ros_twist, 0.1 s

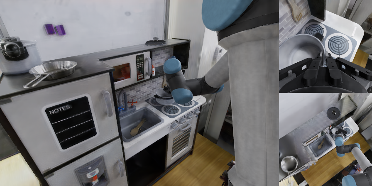R 575 -233 81, 28 -50 -82, -87 -49 0, 6. Camera 104 381 514, 71 -52 -48, -61 -79 -5

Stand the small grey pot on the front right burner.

twist: {linear: {x: -0.129, y: -0.209, z: 0.006}, angular: {x: 0.00, y: 0.00, z: 0.00}}
gripper: {position: 0.000}
